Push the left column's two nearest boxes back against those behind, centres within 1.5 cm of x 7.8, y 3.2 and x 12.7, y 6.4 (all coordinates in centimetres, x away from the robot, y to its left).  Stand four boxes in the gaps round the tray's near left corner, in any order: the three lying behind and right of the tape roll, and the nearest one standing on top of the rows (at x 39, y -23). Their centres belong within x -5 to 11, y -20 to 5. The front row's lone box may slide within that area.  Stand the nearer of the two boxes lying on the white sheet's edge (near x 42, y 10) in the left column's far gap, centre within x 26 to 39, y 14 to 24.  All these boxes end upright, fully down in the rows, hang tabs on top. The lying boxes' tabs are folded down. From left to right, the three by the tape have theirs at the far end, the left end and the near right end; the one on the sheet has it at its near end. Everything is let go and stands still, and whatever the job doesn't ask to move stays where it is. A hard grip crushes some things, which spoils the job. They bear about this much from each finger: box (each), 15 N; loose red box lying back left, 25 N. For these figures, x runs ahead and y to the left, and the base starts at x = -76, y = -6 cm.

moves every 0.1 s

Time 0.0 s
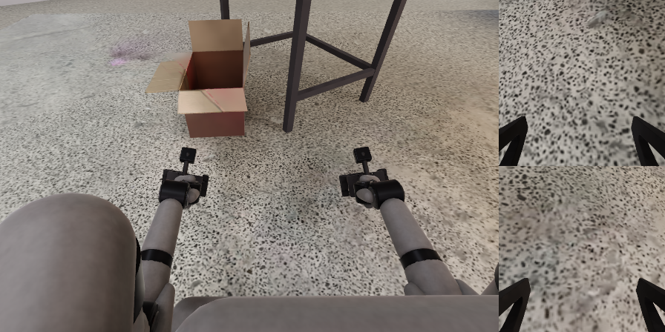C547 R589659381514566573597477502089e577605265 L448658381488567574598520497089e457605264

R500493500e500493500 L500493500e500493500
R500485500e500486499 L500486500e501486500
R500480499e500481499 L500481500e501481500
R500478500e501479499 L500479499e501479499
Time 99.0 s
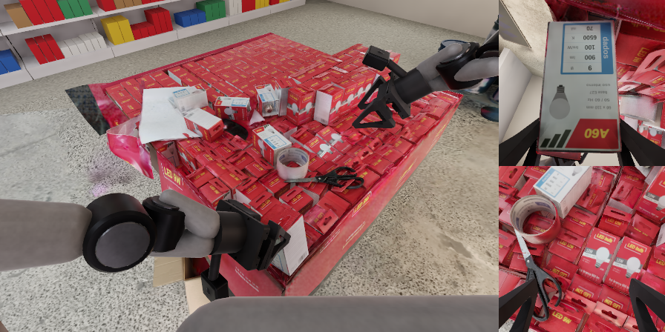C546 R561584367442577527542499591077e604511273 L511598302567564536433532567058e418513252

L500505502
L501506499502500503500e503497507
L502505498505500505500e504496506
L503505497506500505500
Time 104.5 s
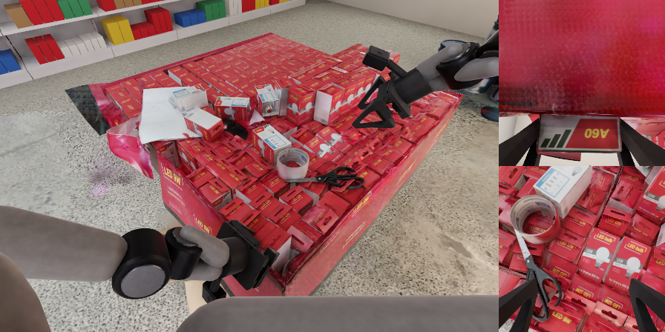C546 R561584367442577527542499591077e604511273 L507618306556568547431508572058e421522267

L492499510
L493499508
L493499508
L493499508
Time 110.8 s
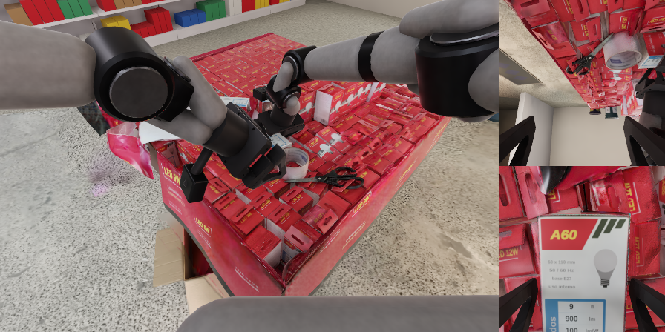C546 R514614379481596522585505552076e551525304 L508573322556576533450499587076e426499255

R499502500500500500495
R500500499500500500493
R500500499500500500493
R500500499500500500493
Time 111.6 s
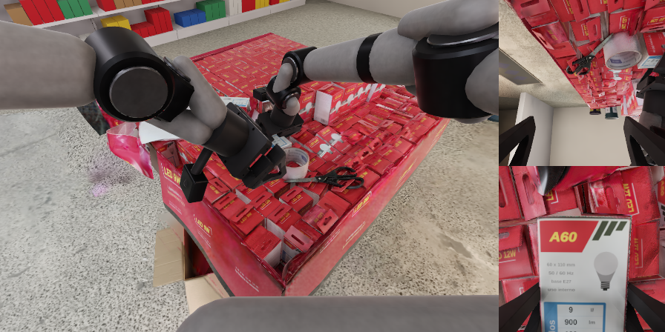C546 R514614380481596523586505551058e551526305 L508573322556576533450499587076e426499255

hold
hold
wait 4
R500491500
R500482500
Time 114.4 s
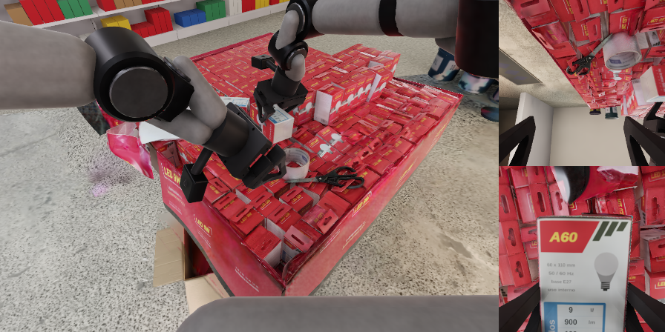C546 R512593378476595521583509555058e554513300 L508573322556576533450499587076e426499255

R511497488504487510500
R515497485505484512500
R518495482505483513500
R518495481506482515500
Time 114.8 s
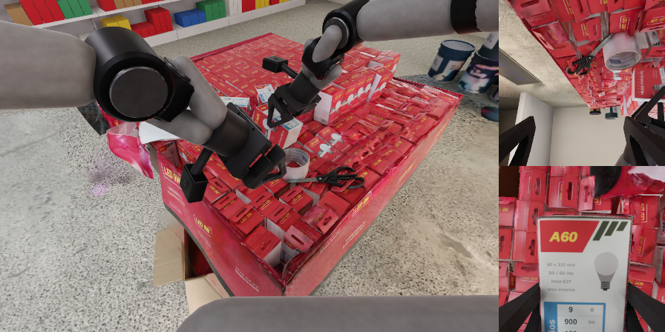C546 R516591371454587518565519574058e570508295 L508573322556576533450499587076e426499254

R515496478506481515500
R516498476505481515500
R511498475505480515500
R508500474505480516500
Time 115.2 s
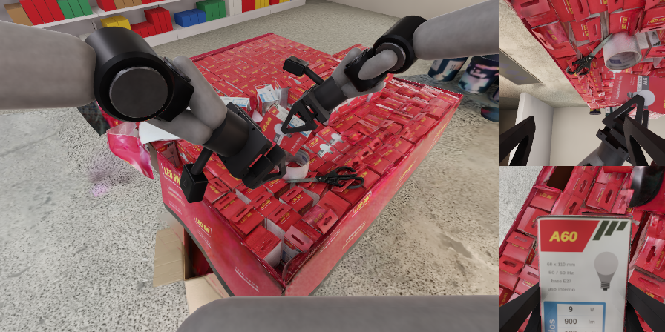C546 R520588363432573509536522590058e584507288 L508573322556576533450499587076e426499254

R504504471505480516500
R503507468504480515500
R500506467504480515500
R499505467504480516500
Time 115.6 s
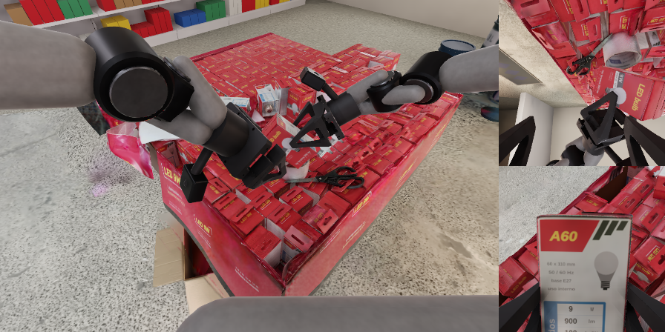C546 R521589351418557492504520598058e592512286 L508573322556576533450499587076e426499254

R499506467504480516500
R499506468504480516500
R498504469505480516500
R500503472505481515500
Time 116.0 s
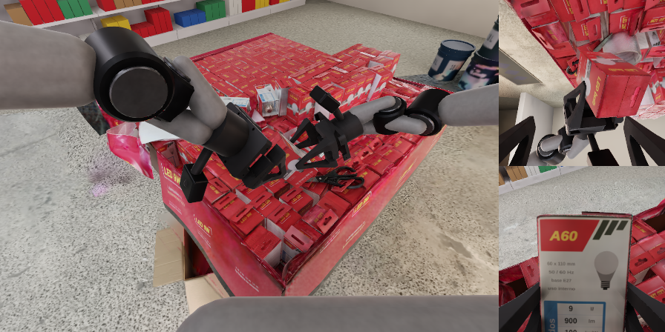C546 R520590338413538469471511595058e596521287 L508573322556576533450499587076e426499254

R501504474504483513500
R500504477504485512500
R499503483503489510500
R498503487502491507500
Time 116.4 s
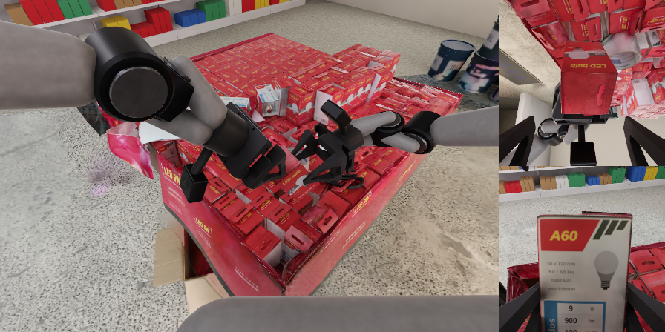C546 R521591330415527454453502588058e597528288 L508573322556576533450499587076e426499254

R498501492501495504500
R499500497
hold
R499499499
hold
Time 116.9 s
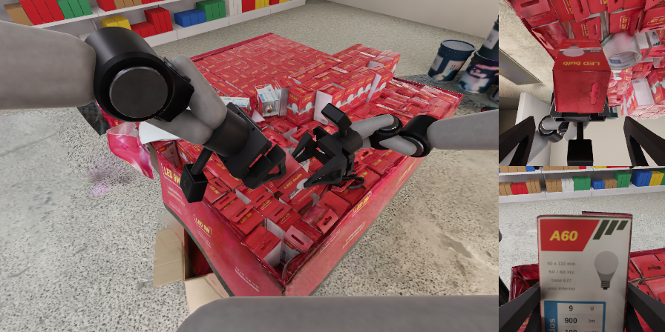C546 R521592329416526452451501587058e597530289 L508573322556576533450499587076e426499254

hold
hold
hold
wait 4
L504505502499500502500
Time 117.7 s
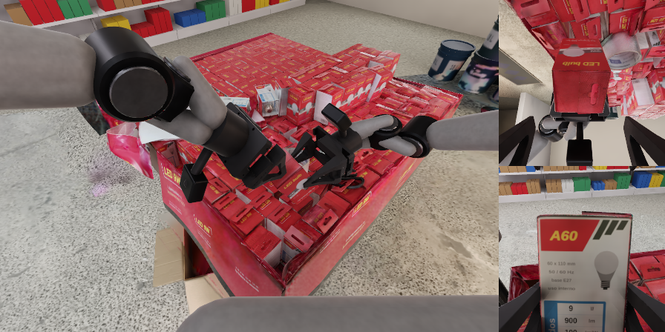C546 R521592329416525452450500587058e597530289 L508574322556576532450499587076e427499255

L508510504499501504500
L511515506499501504500
L512515507
L511513506499500502500
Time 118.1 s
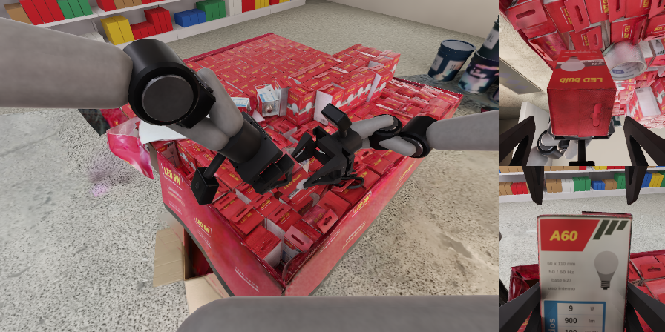C546 R521592329416525452450500587058e597530289 L511580324552580530452498587076e429500263

L507506504
L506503504
L505505505
L506505505
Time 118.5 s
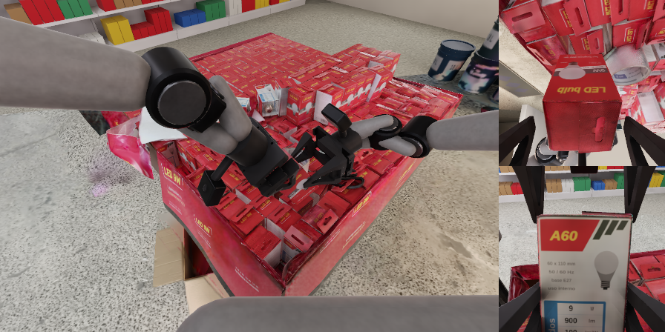C546 R521592329416525452450500587058e597530289 L513583325551581530452498588076e430501267

L506504504
L506502505
L506502504
L506502505
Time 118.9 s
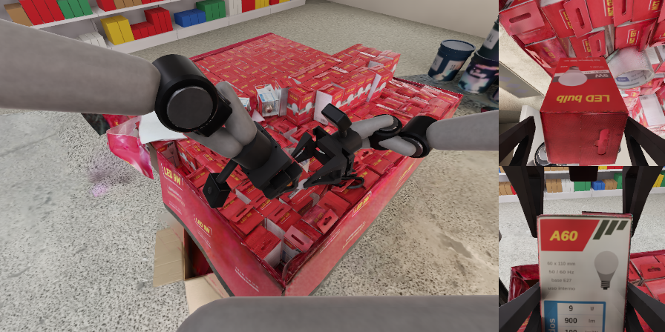C546 R521592329416525452450500587058e597530289 L515586325551581529452498588076e431502269

L505501505
L504499504501499498495
L503497503501499498495
L501497503501499499493
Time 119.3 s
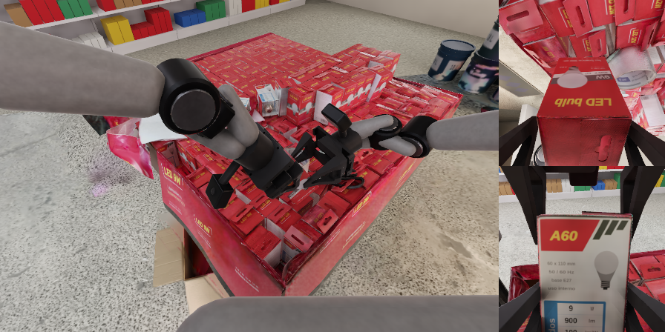C546 R521592329416525452450500587058e597530289 L516586326551581530452499588071e431503270

L501497503501499499493
L501497502500499499493
L501497502500500499493
L501498501500500500493
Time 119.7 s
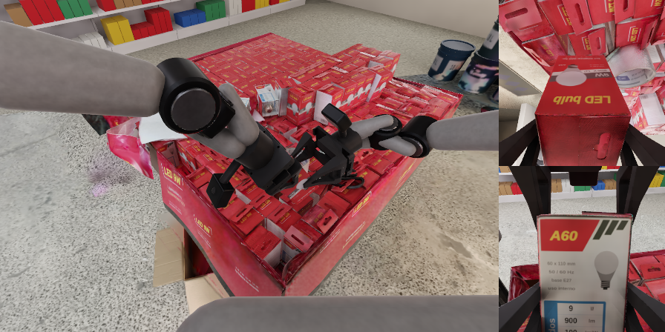C546 R521592329416525452450500587058e597530289 L516586326552580530451498587060e431503270

L500499501500500500494
hold
hold
hold
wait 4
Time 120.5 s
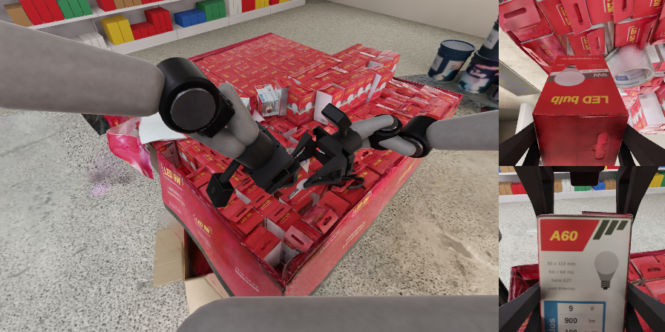C546 R521592329416525452450500587058e597530289 L516586326552580530451498587058e431503271

R500499500500500500518
R500499500500500500518
R500499500500500500511
hold
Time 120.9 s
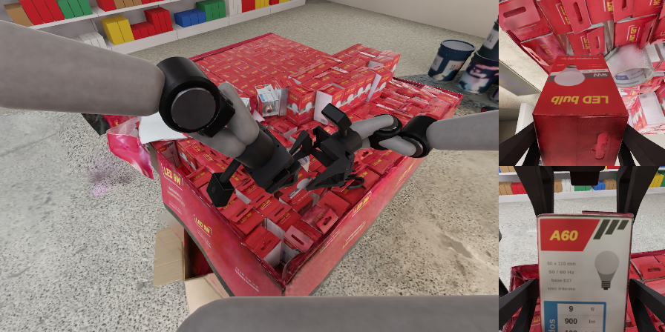C546 R521592329416525452450500587075e597530289 L516586326552580530451498587058e431503271

R511496506
R521493512
R536489523501503498500
R548488528501505497500
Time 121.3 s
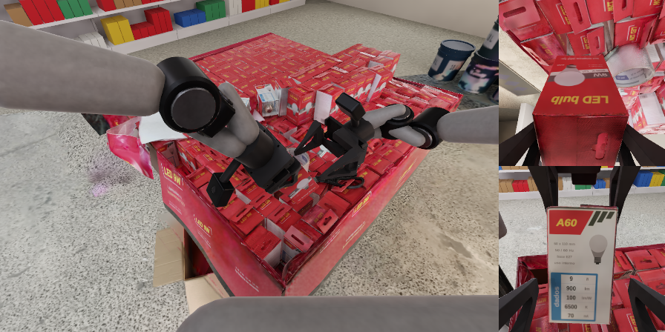C546 R530588335416527453450498587075e598529288 L516586326552580530451498587058e431503271

R552488537502513492500 L499499494496498502500
R551490540503519487500 L498500487491497504500
R544491537503519486500 L497499479485496507500
R539489535504518486500 L496498475482494509500
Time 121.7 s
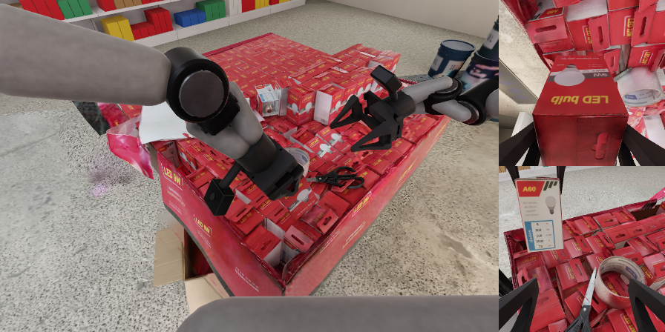C546 R548584350413542474471500596075e600524285 L515587319545587518446511584058e433502272

R528495524503514489500 L496499471480493510500
R520498515502510493500 L496499468478493510500
R512500507500505496500 L496501469478494510500
R507502502498502498500 L497503470479494510500
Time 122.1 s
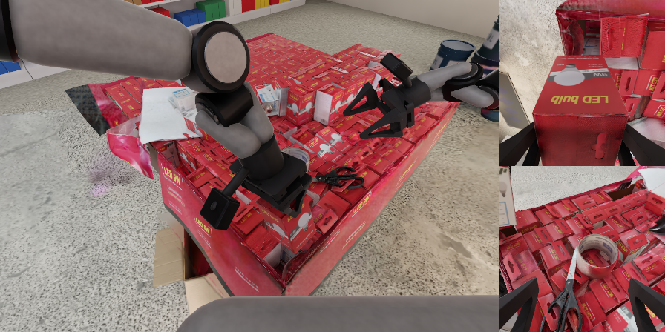C546 R554582356414549485482498598075e600520283 L514587307533594492435528571058e438499275

R504503499 L498511480487497507500
R503502499 L497518490495499504500
R502502498 L497517497
R503502499 L498513499
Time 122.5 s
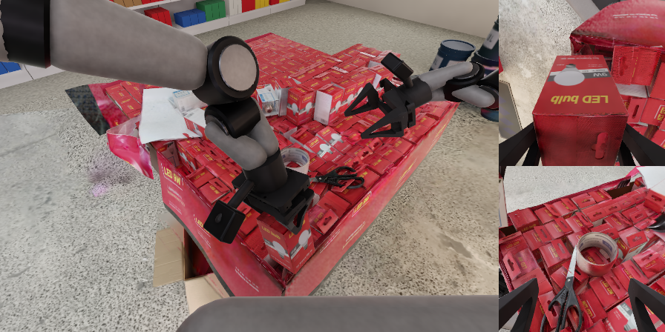C546 R555583357414549485482499598075e600520283 L514592303529595485433531567058e441500278

R502501499 L499506501
L498503501e497504502
L498501501e497503501
hold
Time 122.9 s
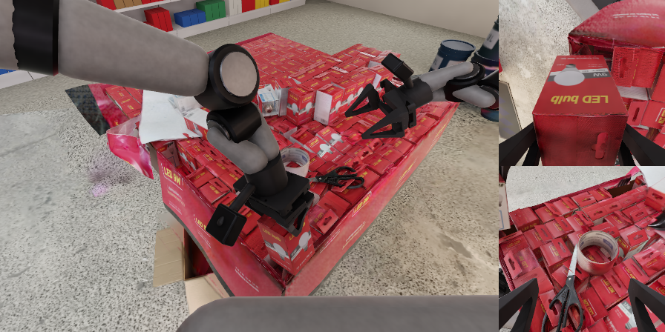C546 R555583356415550485483499598075e600520283 L514594303529595485432531567058e441501279

L497500500
L497499500
L498499500
hold
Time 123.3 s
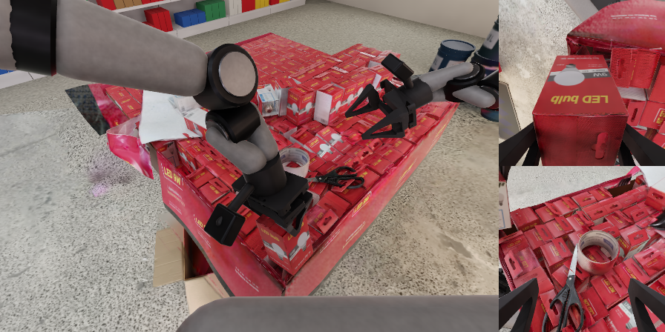C546 R555583356415550485483500598075e600520283 L513594303528595485432531567058e440502279

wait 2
L499502501
L499505501499500500500
L499507501
L500508501
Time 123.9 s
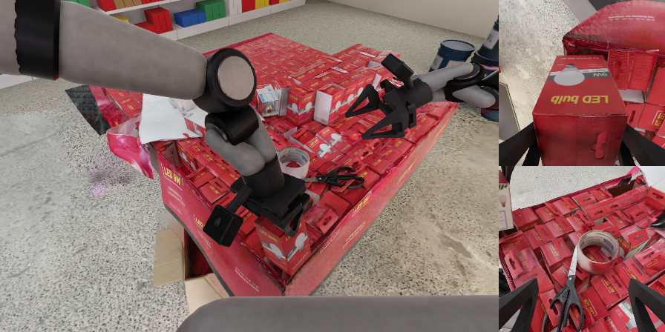C546 R555583356415550485483500598075e600520283 L512596303528595485432531567058e440503280

L499507502499500501500
L499507502500500502500
L498507502
L498507501
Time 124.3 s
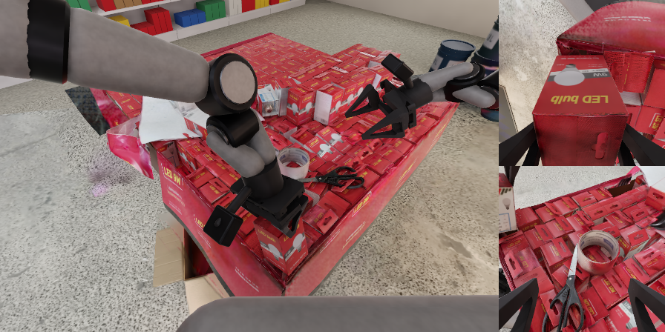C546 R555583356415550485483500598075e600520283 L512598304526595485432529567058e441503281

L500507500502500503500
L503508498504500505500
L505507496504500505500
L506505495504500504500
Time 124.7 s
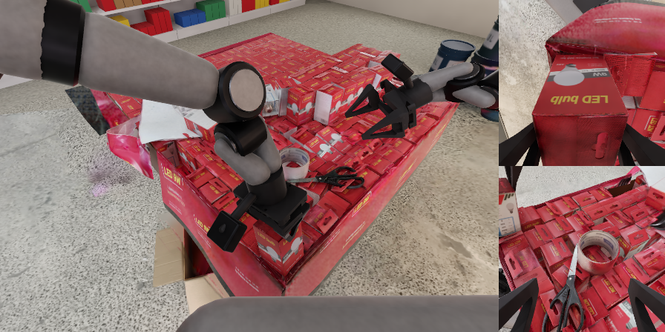C546 R555583356415550485483500598075e600520283 L512601304520598490431521569058e443503282

L505505495504499503500
L505505495503499503500
L505506496503500503500
L505506496503500503500
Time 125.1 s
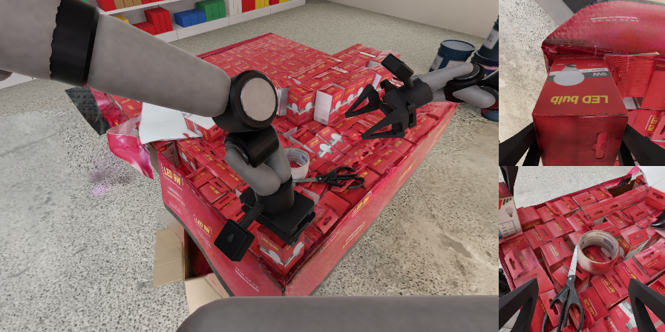C546 R555583356415550485483500598075e600520283 L513603303515599496430514570058e445502283

L504506495502500503500
L504506495502499503500
L504507496502499503500
L504507495502500502500
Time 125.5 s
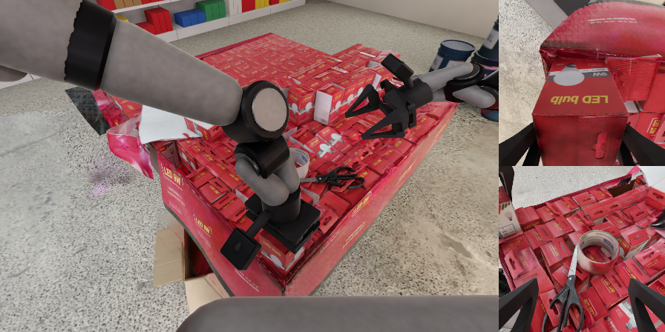C546 R555583356415550485483500598075e600520283 L514605302511599499429508570058e447502284

L503507497
L502508497
L501508499
L500509499
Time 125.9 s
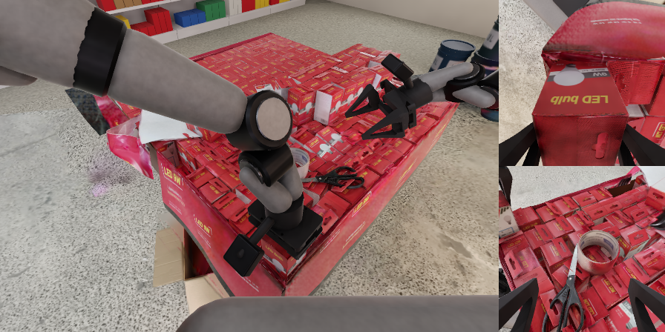C546 R555583356415550485483500598075e600520283 L515607301511599500429508570058e448503286

L500509500
L501510501501499501500
L500510501
L501509500
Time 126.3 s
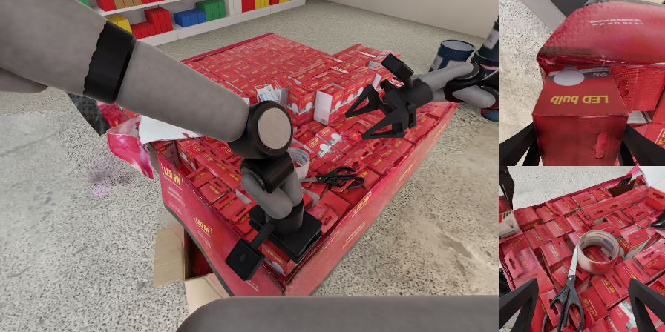C546 R555583356415550485483500598075e600520283 L515610301510600501429507570058e449505287

L500509501
L500509501
L500510500
L500510500
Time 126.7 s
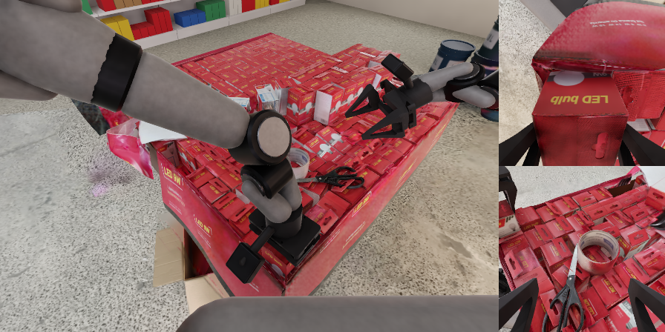C546 R555583356415550485483500598075e600520283 L515614301510600501429507570058e449506289

L501509501
L500509501
L500509500
L500509500
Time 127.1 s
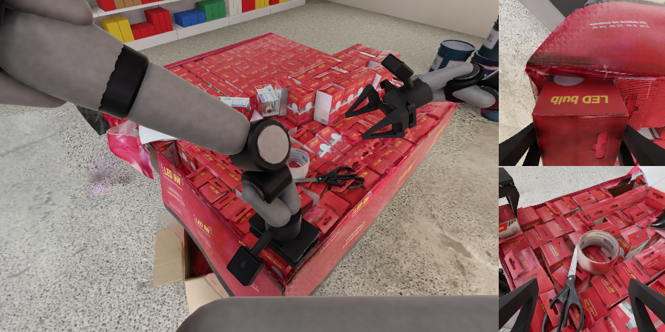C546 R555583356415550485483500598075e600520283 L515616301510600500429507570058e450508290

L501506501
L500503501
L500502501
L500502501
L500502501
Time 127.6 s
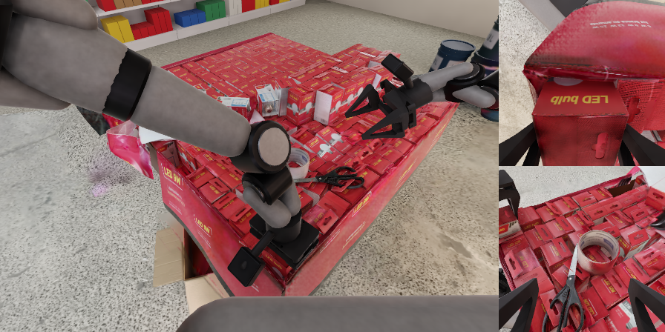C546 R555583356415550485483500598075e600520283 L516617301510600500429507570058e450509291

hold
hold
hold
hold
hold
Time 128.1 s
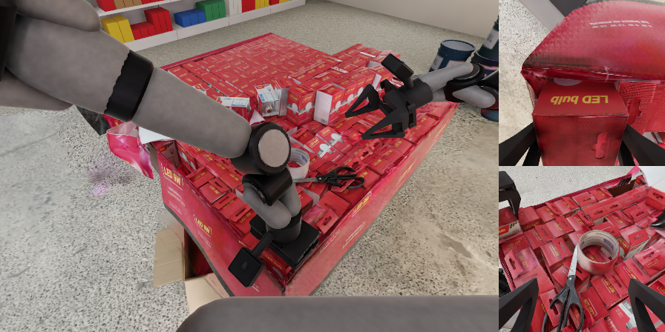C546 R555583356415550485483500598075e600520283 L516618301510600501429506570058e450509291

L499499500501500501511
L499499500501500501511
L500498498500500500507
L501498499
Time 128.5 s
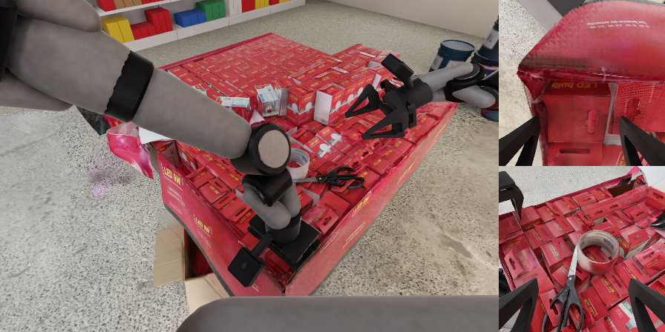C546 R555583356415550485483500598075e600520283 L515618302509600502428505570067e450509290

L501489499
L501481499
L497468504501496500500
L494458512502492500500
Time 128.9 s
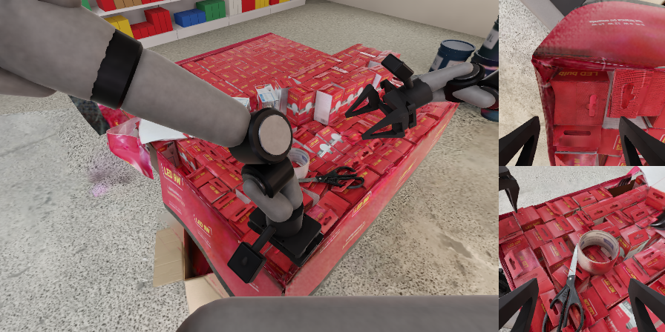C546 R555583356415550485483500598075e600520283 L515610302509600502426505567067e449504287

L487462525506484501500
L483470534508477501500
L482476537509474500500
L482478539509474500500
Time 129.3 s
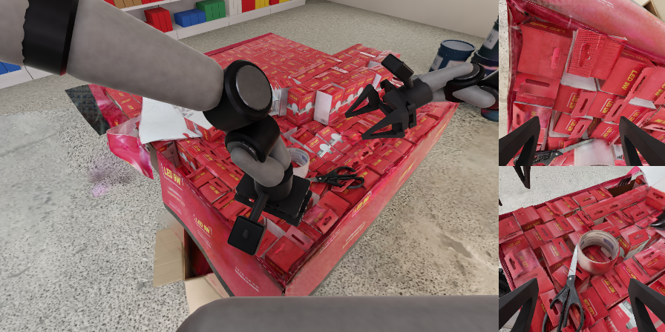C546 R555583356415550485483500598075e600520283 L509599315505599515409499542067e445497279

L481483541509474500500
L482488541509475500500
L483493541508475501500
L483496541508474501500
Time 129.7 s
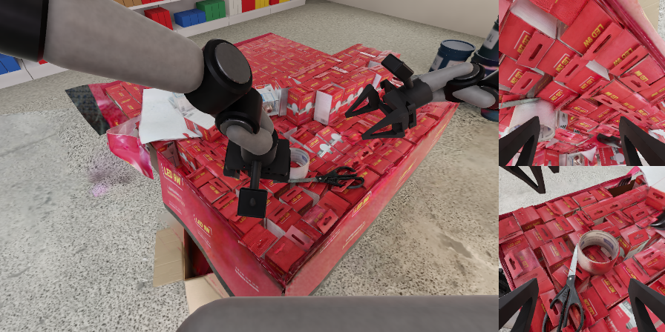C546 R555583356415550485483500598075e600520283 L501595333496596529400494506067e444497277

L485499542508474500500
L488503539507476500500e501513515
L489504540507476500500
L489504541507475499500
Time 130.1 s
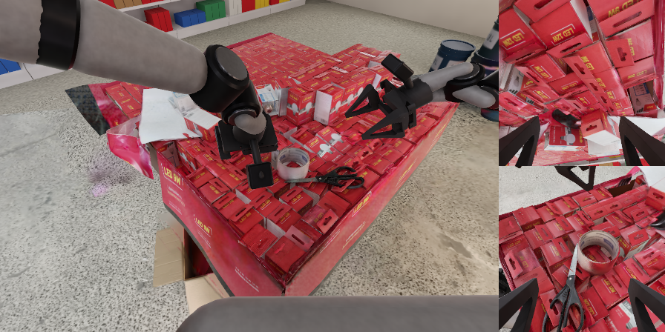C546 R555583356415550485483500598075e600520283 L494596351483591537405495469067e445502282

L489504541507476500500
L490503541507476500500
L491503540507476500500
L491504540507476500500
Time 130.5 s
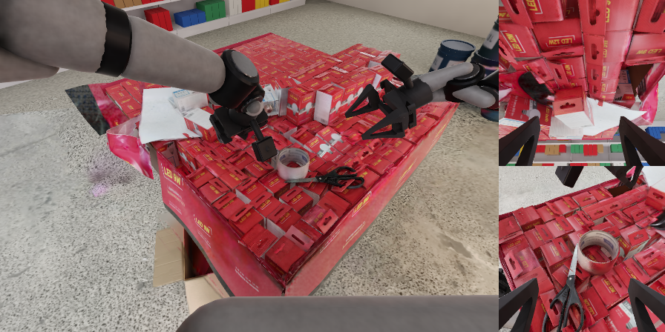C546 R555583356415550485483500598075e600520283 L487597369468586540423500437067e450509291

L488508543506478499500
L485512546505481499500
L483516540503489499509
L486517533501496500509
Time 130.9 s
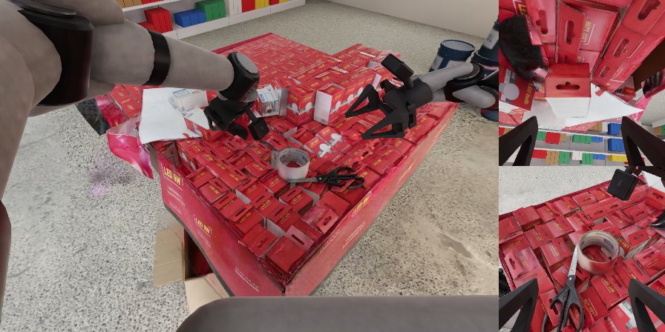C546 R555583356415550485483500598075e600520283 L479601387459583537439505421073e457518299

L492513522499500499505
L496509516
L501504508
L504500503
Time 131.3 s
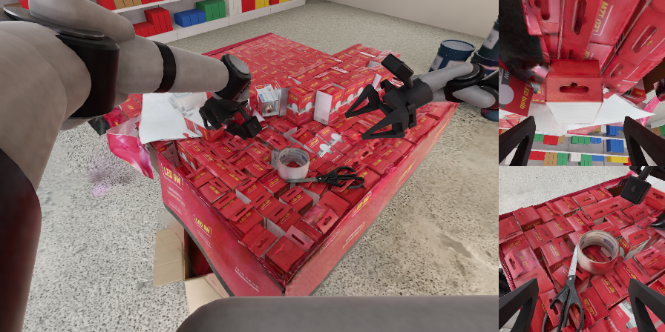C546 R555583356415550485483500598075e600520283 L475605393459584536440505420075e459523301

L505498500
L505498500
L505498500
L504498501
L504498501
L502498500
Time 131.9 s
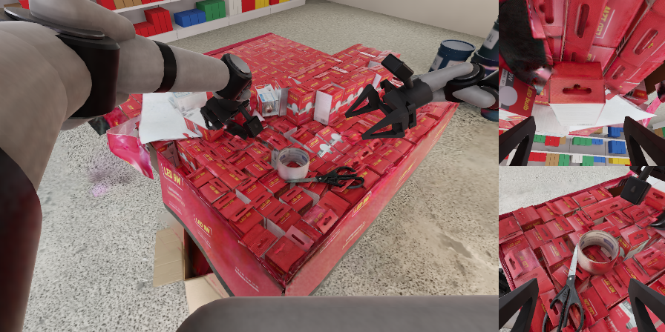C546 R555583356415550485483500598075e600520283 L476605393460584536439505421075e459523301

hold
hold
hold
hold
L498501502
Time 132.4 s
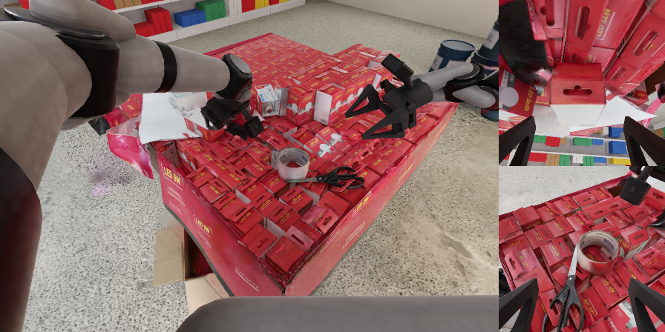C546 R555583356415550485483500598075e600520283 L477605393460584537439505421075e459523301

L497504504500501499500
L497505504
L497505502
L498505503499501499500
